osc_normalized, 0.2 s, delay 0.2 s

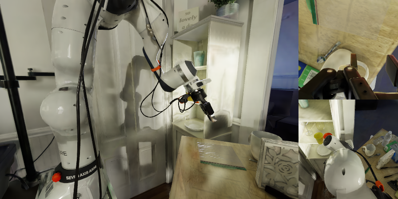R 586 -118 220, 18 -50 -85, 69 68 -26, 42. Camera 4 -437 452, 52 83 -20, 84 -54 -3

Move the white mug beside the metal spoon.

[0.113, -0.104, -0.015, 0.065, -0.051, -0.317, 0.06]
